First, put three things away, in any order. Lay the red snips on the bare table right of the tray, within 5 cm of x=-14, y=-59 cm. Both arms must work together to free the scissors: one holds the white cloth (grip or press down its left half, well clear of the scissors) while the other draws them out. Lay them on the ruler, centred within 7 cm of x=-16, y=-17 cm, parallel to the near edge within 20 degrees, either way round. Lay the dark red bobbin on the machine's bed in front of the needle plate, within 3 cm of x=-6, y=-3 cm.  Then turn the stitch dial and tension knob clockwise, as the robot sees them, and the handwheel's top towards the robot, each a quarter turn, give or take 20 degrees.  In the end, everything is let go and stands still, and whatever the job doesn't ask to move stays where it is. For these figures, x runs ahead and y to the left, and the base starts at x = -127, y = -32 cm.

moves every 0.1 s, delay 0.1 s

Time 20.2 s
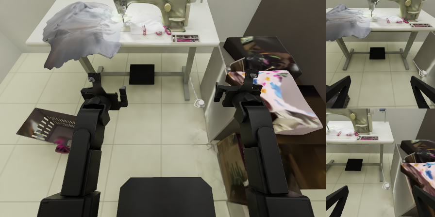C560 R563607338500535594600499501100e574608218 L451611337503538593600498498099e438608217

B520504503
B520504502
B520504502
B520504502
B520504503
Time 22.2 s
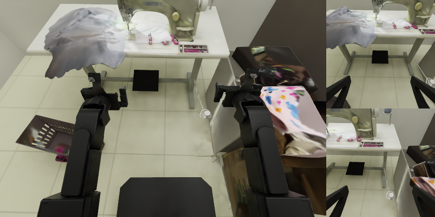C560 R564606340499535594600499501100e576607220 L452611338503538593600498498099e439608218

B521504503
B520504503
B520504503
B520504503
B520504503
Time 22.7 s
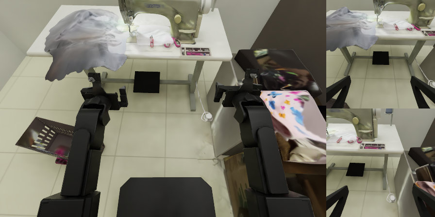C560 R564606338499535594600499501100e577607218 L452610336502538593600498498099e440607216

B520504502
B520504502
B520504503
B520504503
B521504503
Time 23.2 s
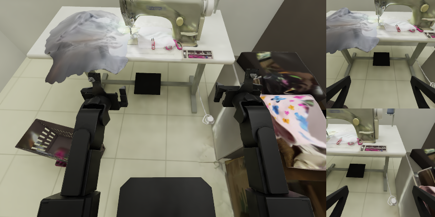C560 R565608339500535594600499500100e576608219 L453612338503538593600498498099e440609218

B521504503
B521504502
B520504502
B520504502
B520504503
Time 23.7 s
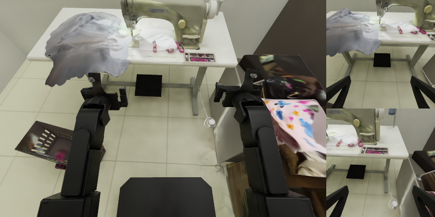C560 R564606338499535594600499501100e576607218 L452610336502538593600498499099e440607216

B520504503
B520504503
B520504503
B521504503
B521504503
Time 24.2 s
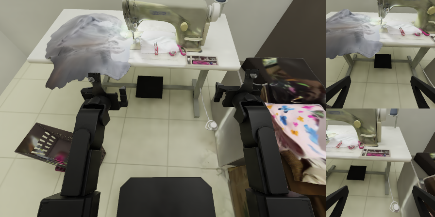C561 R561605335500535594600499500100e573606215 L449609334503538593600498497099e436606214

B521504502
B521504502
B520504503
B520504503
B520504503
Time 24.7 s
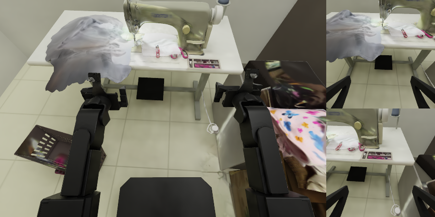C560 R562608337500535594600499500100e573609217 L450612337503538593600498497099e437609217

B520504503
B520504502
B520504502
B521504503
B521504503
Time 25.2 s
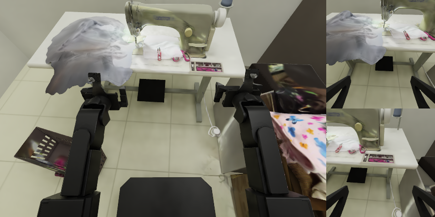C560 R564611339499535594600499501100e576612219 L452615337502538593600498498099e440612217

B521504503
B521504503
B520504503
B520504503
B520504502
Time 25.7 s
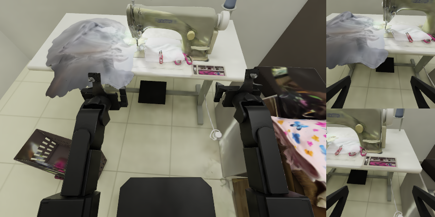C560 R565605340499535594600499501100e577606220 L453609338502538593600498498099e441606218

B520504502
B520504503
B520504503
B520504503
B521504502
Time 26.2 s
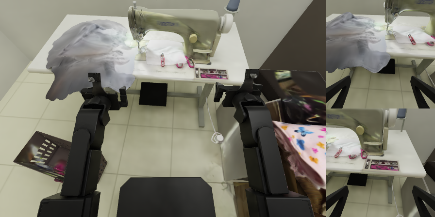C561 R564608338500535594600499501100e575609218 L452612337503538593600498498099e439609217

B521504502
B521504502
B521504503
B520504503
B520505503
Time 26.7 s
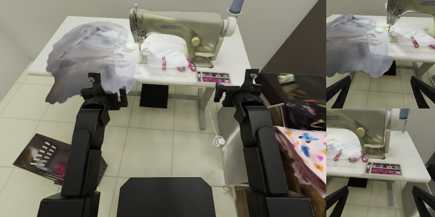C560 R563606339501535594600499499100e573607219 L451610339504538593600498497099e437607219

B520505503
B520504503
B520504503
B521504503
B521504502
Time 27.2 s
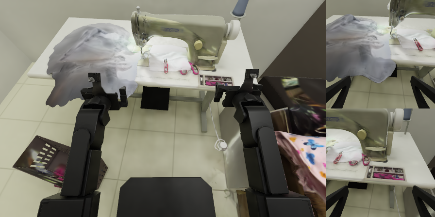C560 R565607340500535594600499500100e576608220 L453611339503538593600498497099e440608219

B521504502
B521504502
B520504503
B520504503
B520504503
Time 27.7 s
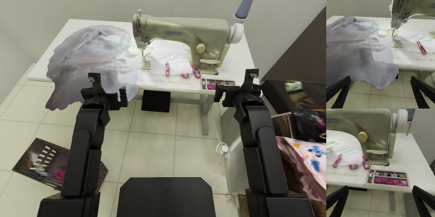C561 R562609338499535594600499501100e575610218 L450613335502538593600498498099e438610215

B520504503
B520504503
B520504502
B520504502
B521504503
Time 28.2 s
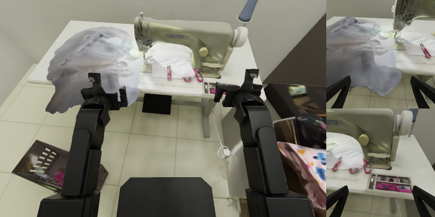C560 R562604340499535594600499501100e575604220 L450608338502538593600498498099e438605217

B521504503
B521504503
B521504503
B520504502
B520504502
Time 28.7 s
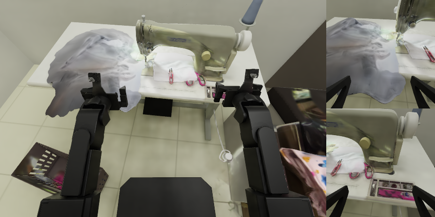C560 R563606340499535594600499501100e575606220 L451610338503538593600498498099e439607218

B520504503
B520504503
B521504503
B521504503
B521504503
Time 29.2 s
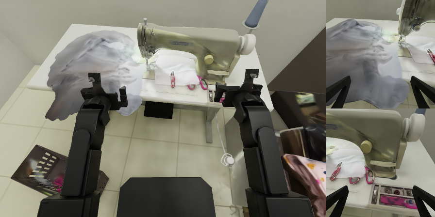C560 R566611339500535594600499501100e578612219 L454615338503538593600498498099e442612218

B521504502
B520504502
B520504503
B520504503
B520504503
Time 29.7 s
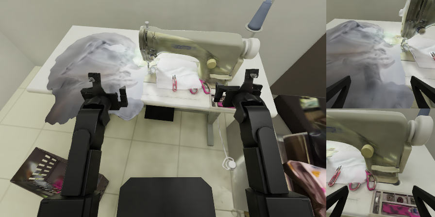C561 R565605339499535594600499501100e578606219 L453609336502538593600498498099e442606216

B521504503
B521504502
B521504502
B521504503
B520504503
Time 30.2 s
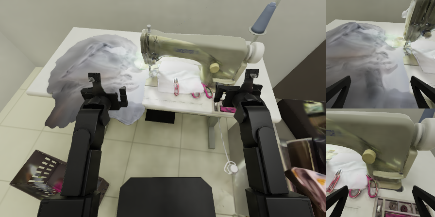C560 R562605340499535594600499502100e575606220 L450609338502538593600498499099e439606217

B515503502
B510503501
B506502501
hold
hold
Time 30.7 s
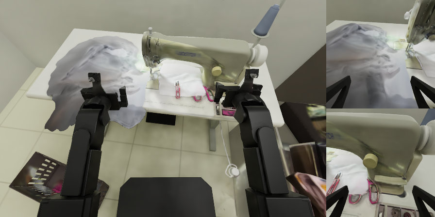C560 R564609343499535594600499501100e577610223 L452613341502538593600498498099e440610221

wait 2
R507507498494501500489
R513515496487502501489
R520517496484504501481
R523518497484504501487
R525516500485504500480
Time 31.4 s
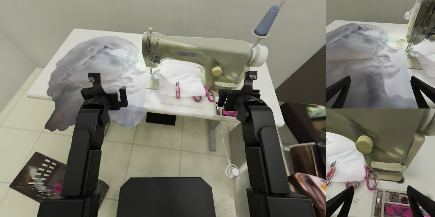C560 R567616339501552585600501499078e577609223 L452613341502538593600498498099e440610221

R526519500484504500488
R525523499482504501480
R525523499482504501488
R524521501482504500480
R523520502482504500488
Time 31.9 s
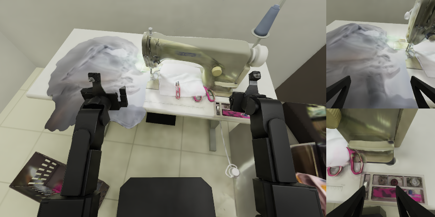C560 R577626336504576565600501492045e581609229 L452613341502538593600498498099e440610221

R521521504483503501486
R520522504484503501494
R518523505484502501500
R514521507486501501500
R512517508489501501500
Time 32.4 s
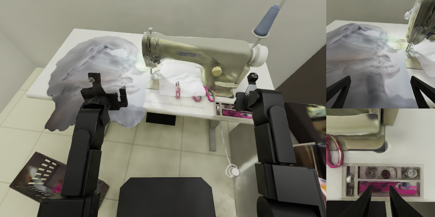C560 R583636336505591542599500488028e585607238 L452613341502538593600498498099e440610221

R509512506492501500500
R507511504493500500500
R506510505493500500500e512492514
R507508506493500500500e513491515
R508507506494500499500
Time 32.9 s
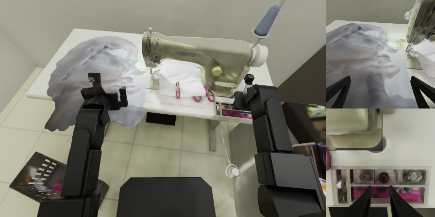C560 R584642337503595531599501488028e586606244 L452613341502538593600498498099e440610221

R507507506494500500500
R505508504494500501500
R506504504496500500500
R506501503
R506500502
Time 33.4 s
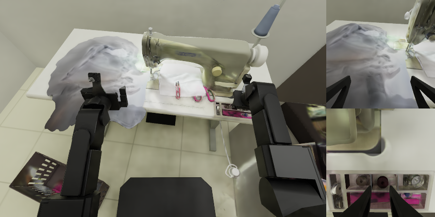C560 R585644339502597524599501488028e588604249 L452613341502538593600498498099e440610221

R506500503
R506500503
R505499502
R502499501
hold
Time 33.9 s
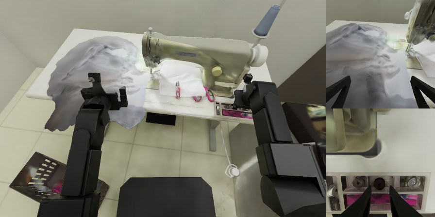C560 R586645339503597523599500487028e589603249 L452613341502538593600498498099e440610221

hold
hold
hold
R500503501
R500507501
R500507501
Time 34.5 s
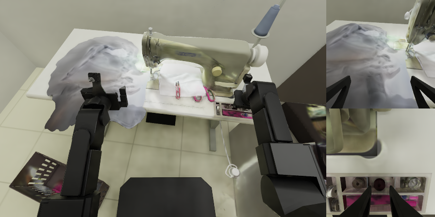C560 R586645340503597523599500488028e589603250 L452613341502538593600498498099e440610221

R499507500
R498507500
R498505500
R498506499e505497501
R497507500e505497501
